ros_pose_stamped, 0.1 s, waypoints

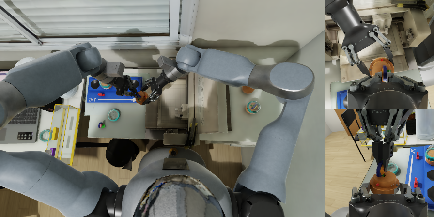R 385 150 162, -39 70 -60, 92 28 -27, 64. L 388 167 205, -13 -39 -91, -98 21 5, 11. Camera 145 9 1002, 22 5 -97, 1 -100 -5
right_pose: {position: {x: 0.3852, y: 0.1500, z: 0.1621}, orientation: {x: -0.578, y: -0.681, z: -0.160, w: 0.419}}
right_gripper: {position: 0.0638}
left_pose: {position: {x: 0.3878, y: 0.1666, z: 0.2051}, orientation: {x: 0.620, y: -0.756, z: 0.111, w: 0.180}}
left_gripper: {position: 0.0107}

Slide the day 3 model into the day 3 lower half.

right_pose: {position: {x: 0.3846, y: 0.1499, z: 0.1620}, orientation: {x: -0.582, y: -0.678, z: -0.166, w: 0.417}}
right_gripper: {position: 0.0232}
left_pose: {position: {x: 0.3939, y: 0.1647, z: 0.2051}, orientation: {x: 0.618, y: -0.757, z: 0.112, w: 0.181}}
left_gripper: {position: 0.0000}
